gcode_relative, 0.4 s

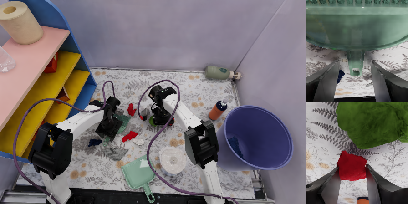R 396 -127 37, -7 0 -100, 99 11 -7, 38. L 307 188 13, -4 2 -100, -33 -94 -1, 47. Camera 48 -37 864, 49 0 -87, 2 -100 2

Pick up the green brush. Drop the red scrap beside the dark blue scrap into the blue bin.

T1 G91 G1 X0.5 Y-1.1 Z-0.7 A0.3 B0.3 C-0.3 S0.0
T2 G91 G1 X0.0 Y0.2 Z-5.9 A0.1 B0.1 C0.1 S47.1
